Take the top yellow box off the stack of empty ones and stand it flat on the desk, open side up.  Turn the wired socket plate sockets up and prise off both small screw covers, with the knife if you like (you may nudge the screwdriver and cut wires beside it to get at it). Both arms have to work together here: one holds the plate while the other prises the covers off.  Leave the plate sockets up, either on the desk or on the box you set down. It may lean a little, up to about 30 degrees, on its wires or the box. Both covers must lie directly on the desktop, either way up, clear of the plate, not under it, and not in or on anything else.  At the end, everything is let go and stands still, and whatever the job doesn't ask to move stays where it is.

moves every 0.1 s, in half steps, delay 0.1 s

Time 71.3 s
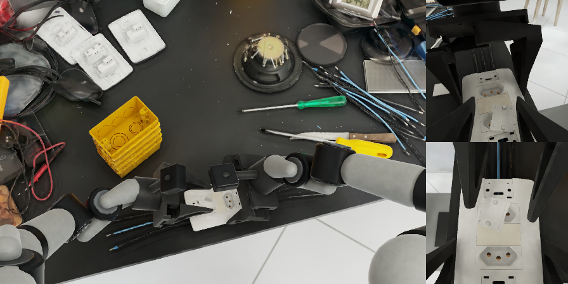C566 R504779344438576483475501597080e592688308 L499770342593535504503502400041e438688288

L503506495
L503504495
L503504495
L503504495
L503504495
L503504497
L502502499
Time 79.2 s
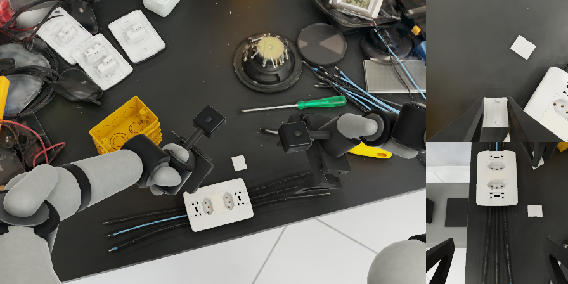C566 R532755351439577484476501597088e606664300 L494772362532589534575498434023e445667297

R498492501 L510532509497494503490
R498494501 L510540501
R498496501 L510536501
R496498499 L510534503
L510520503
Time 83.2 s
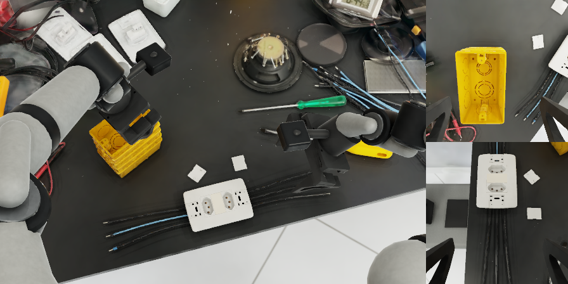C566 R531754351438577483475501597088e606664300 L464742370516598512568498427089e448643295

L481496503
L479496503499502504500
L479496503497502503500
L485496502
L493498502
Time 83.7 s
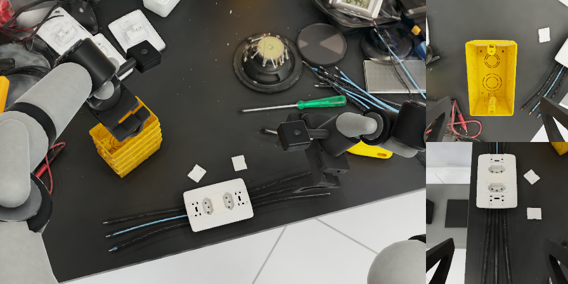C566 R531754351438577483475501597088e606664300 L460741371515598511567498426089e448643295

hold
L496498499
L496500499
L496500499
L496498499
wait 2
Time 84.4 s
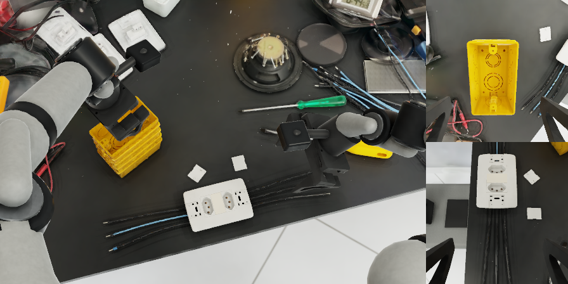C566 R531754351438577483475501597088e606664300 L460741371514598511567498426089e449643295

hold
hold
L501522504
L504540507
L507538504
L512536501
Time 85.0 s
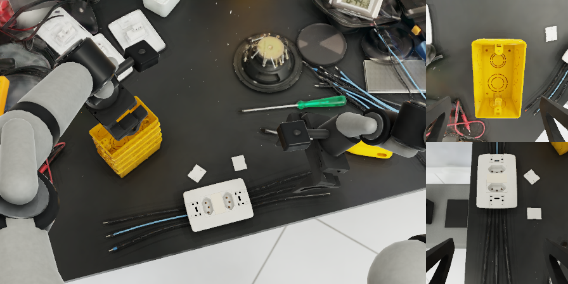C566 R531754351438577483475501597088e606664300 L459746371514599510568498426089e450645296

L504530507
L502528507
L505526503
L507520504
L505518505
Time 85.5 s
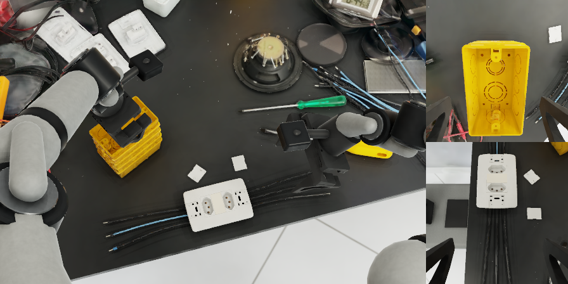C566 R531754351438577483475501597088e606664300 L459751372513599510567498426089e451650298

L503518503
L505516503
L505516503
L505512505
L505508503502500501465
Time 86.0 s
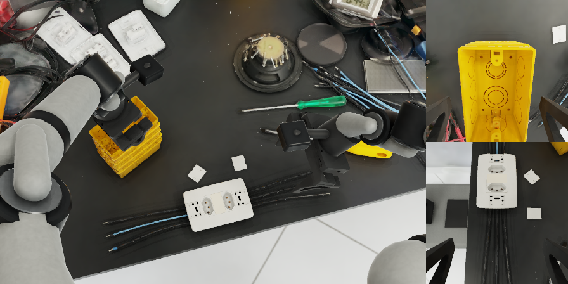C566 R531754351438577483475501597088e606664300 L459754372513599510567498426089e451652299

L503504503502500501465
L503502503502500499479
L503502503502500499489
L503502503502500499489
L505502503502500499489
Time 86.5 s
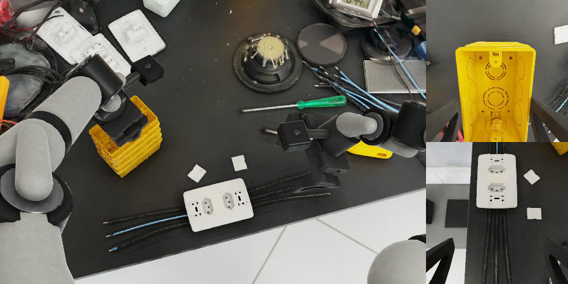C566 R531754351438577483475501597088e606664300 L460755373513599511567499426066e451653299

L506502502
L504502499
L504502499
L502502499
L502502499
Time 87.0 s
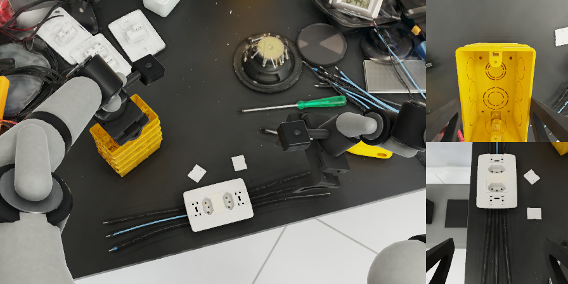C566 R531754351438577483475501597089e606664300 L460755373513598512567500426066e451652299

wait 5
L501482498
L501462498
L496442501
L486428505
L467442483499490504490
L456458462499486504490
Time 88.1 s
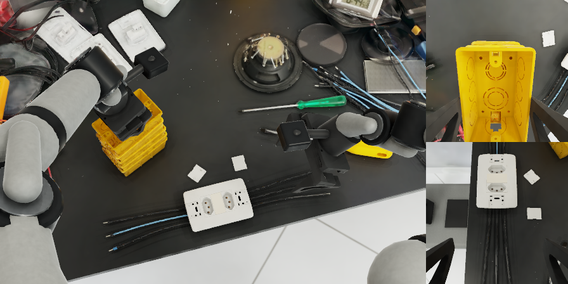C566 R531754351438577483475501597089e606664300 L462746372515598511566498425066e449647296

L441476448501482504490
L432486443500480506490
L436488446500480506490
L442488446499482504490
L442488444499482504490
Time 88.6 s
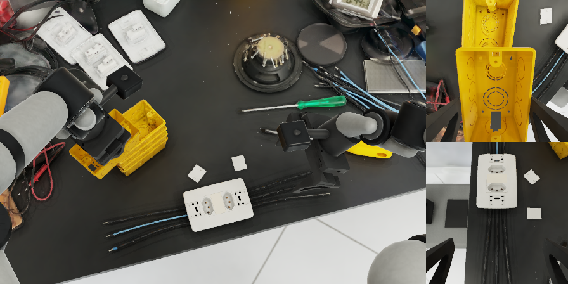C566 R531754351438577483475501597089e606664300 L453744358514598513575498434066e439639288

L438490443501480504490
L440490443501480504490
L442488444501480502490
L446488447501482502490
L451512456501484502490
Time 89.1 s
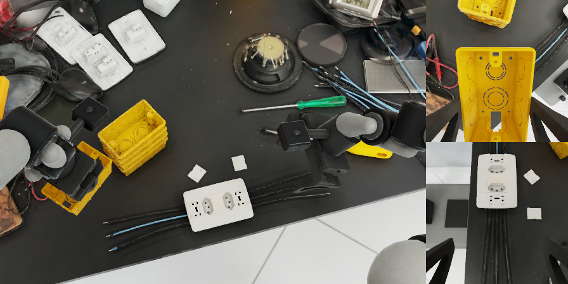C566 R531754351438577483475501597089e606664300 L441744341511599513585498447066e431636277

L460536465503486503490
L469544469501490502490
L480558474498494501490
L486562496
L487568503
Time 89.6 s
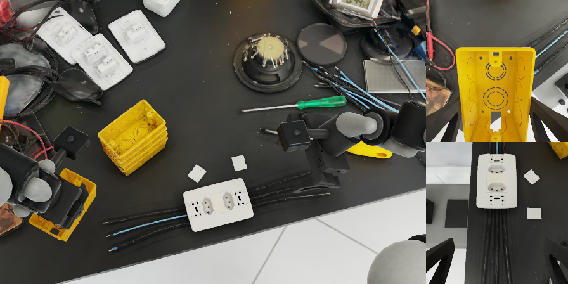C566 R531754351438577483475501597089e606664300 L436756335510598515588498453066e427641275

L493570502
L493570502
L493548504
L492534506
L491530510
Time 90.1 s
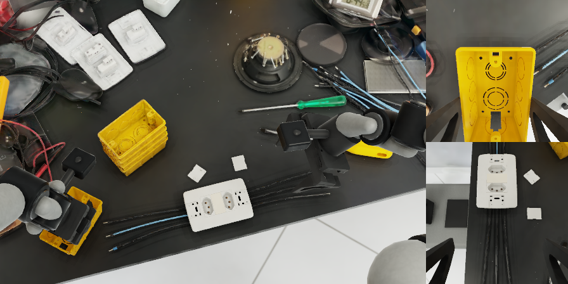C566 R531754351438577483475501597089e606664300 L436771333510599514588497453066e427651280

L488520513
L492514506
L489504510
L487500511
L490500508
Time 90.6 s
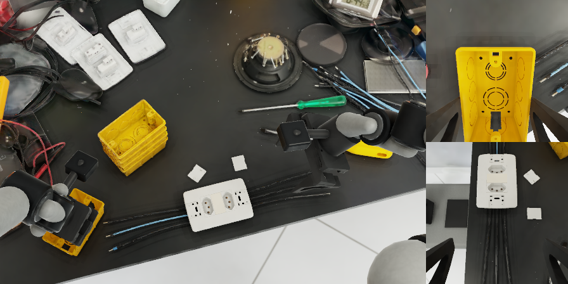C566 R531754351438577483475501597089e606664300 L436775334510598515589498454066e427655281

L490502506
L490500506499500502519
L491500504499500502519
L489498503501502504513e495504497
L490496506
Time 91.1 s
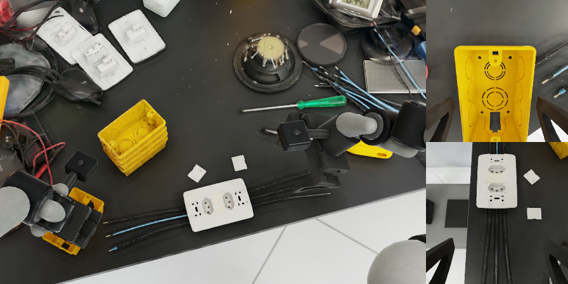C566 R531754351438577483475501597089e606664300 L436776335510598515588498453083e427656282

L492498500
L489500493
L491500496
L494498498
L498476501
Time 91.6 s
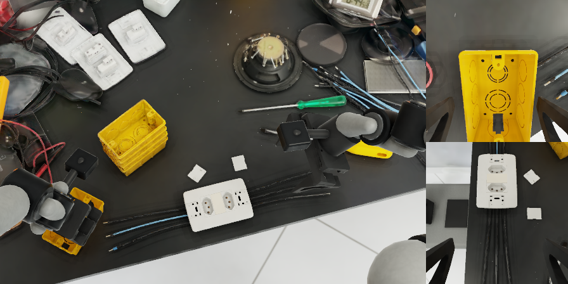C566 R531754351438577483475501597089e606664300 L435776335509598515588499453083e427654281

L499454502
L502422507
L502404507
L518394509
L533392509
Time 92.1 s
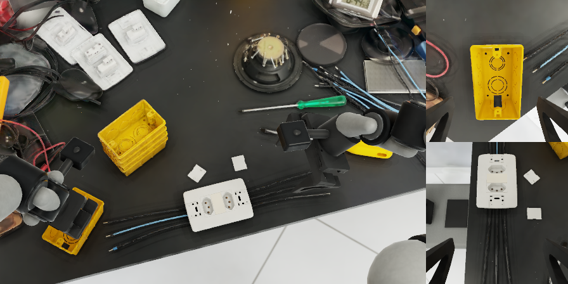C566 R531754351438577483475501597089e606664300 L436761335507599515588501452083e426645277

L543404511
L544414514
L536434513
L529448509
L513474505
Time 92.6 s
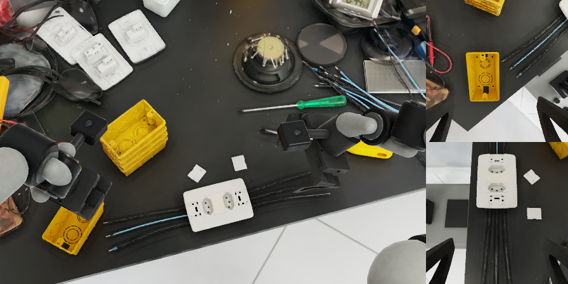C566 R531754351438577483475501597089e606664300 L445740337508599515588500452083e429633272

L507488504
L504496501
L504496501
L504498501
L504496501
L504496501
L501498502
hold
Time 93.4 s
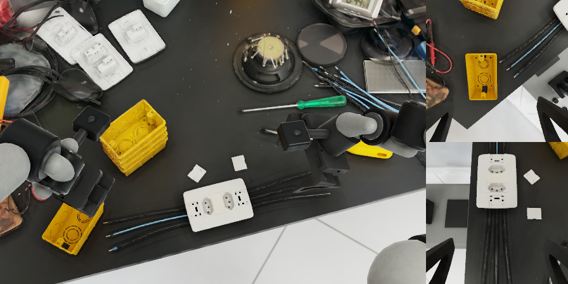C566 R531754351438577483475501597089e606664300 L446739337508599515588500452083e429632272

hold
hold
hold
hold
hold
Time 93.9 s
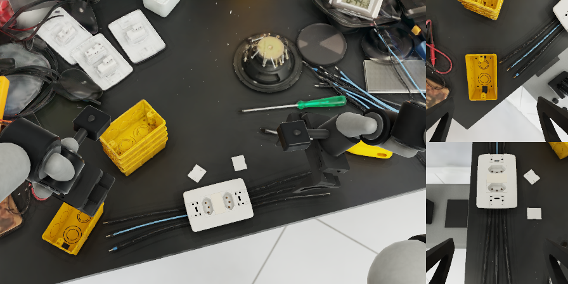C566 R531754351438577483475501597089e606664300 L446738337508599515588500452083e429632272

hold
hold
hold
hold
hold
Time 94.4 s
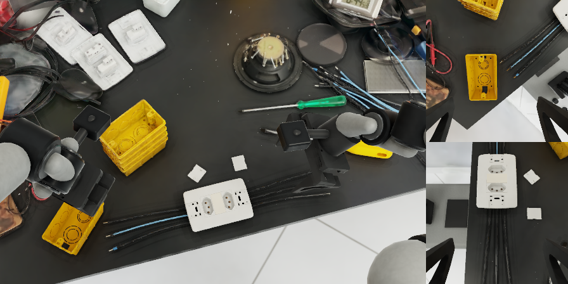C566 R531754351438577483475501597089e606664300 L446738337508599515588500452083e429632272

hold
hold
hold
hold
hold
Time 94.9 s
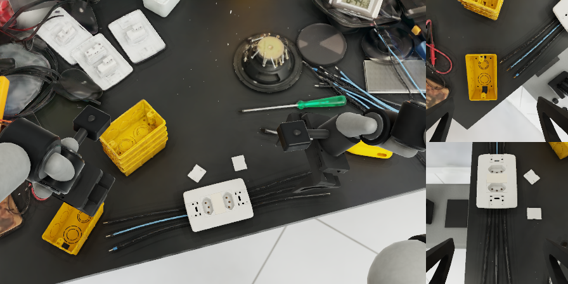C566 R531754351438577483475501597089e606664300 L446738337508599515588500452083e429632272

done
